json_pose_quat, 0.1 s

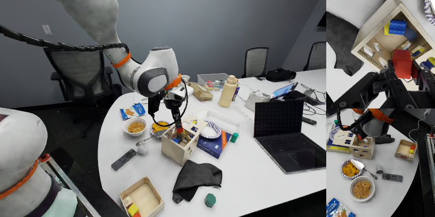R 503 -146 216, 16 -19 -97, 77 63 0, 30. Camera 78 -348 644, 67 45 -59, 58 -82 2
{"arm": {"position": [0.503, -0.146, 0.216], "rotation": [0.112, 0.426, 0.896, -0.054], "gripper": 0.030}}

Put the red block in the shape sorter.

{"arm": {"position": [0.504, -0.151, 0.214], "rotation": [0.110, 0.423, 0.898, -0.055], "gripper": 0.000}}
